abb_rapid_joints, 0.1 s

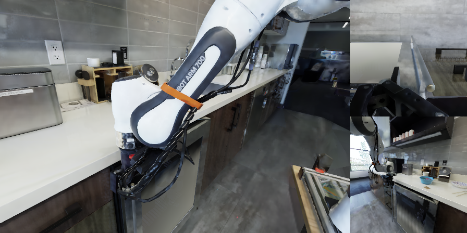R joints 6 37 9 -109 -7 144 31, 595 165 -93, -5 2 -100, 21 98 1, 88. Camera 337 482 332, 37 -84 -40, -90 -42 5
MoveAbsJ [6.0,37.0,8.8,-108.7,-7.1,143.7,30.5], vmax, fine, tool0;
g_MoveTo 88.2;

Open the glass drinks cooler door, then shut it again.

MoveAbsJ [7.6,39.0,7.3,-105.9,-8.2,143.3,32.7], vmax, fine, tool0;
